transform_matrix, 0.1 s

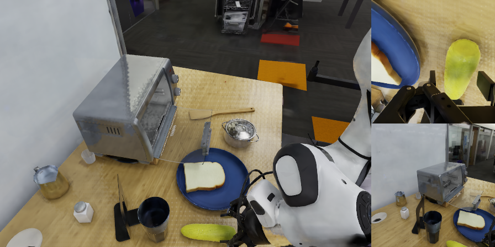R 338 289 50, 54 -12 -83, -18 95 -26, 59. Camera 365 550 653, 22 -70 -68, -95 -30 0
matrix: -0.822 -0.181 0.541 0.338 -0.289 0.950 -0.121 0.289 -0.492 -0.255 -0.833 0.050; gripper: 0.059

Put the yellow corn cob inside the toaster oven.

matrix: -0.827 -0.193 0.528 0.339 -0.290 0.951 -0.107 0.292 -0.482 -0.242 -0.842 0.033
